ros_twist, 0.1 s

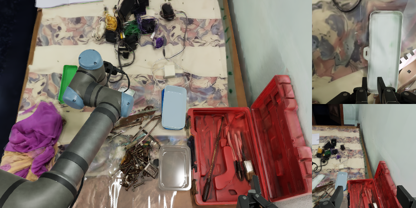R 256 -225 727, 81 -18 -56, -14 -98 11, 88. L 694 191 108, -1 0 -100, -38 -93 0, 20. Camera 195 -25 1153, 42 -1 -91, -1 -100 0

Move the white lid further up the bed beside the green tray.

right_twist: {linear: {x: 0.000, y: 0.000, z: 0.000}, angular: {x: 0.00, y: 0.00, z: 0.00}}
right_gripper: {position: 0.088}
left_twist: {linear: {x: -0.058, y: -0.105, z: 0.001}, angular: {x: 0.02, y: 0.03, z: -0.19}}
left_gripper: {position: 0.020}
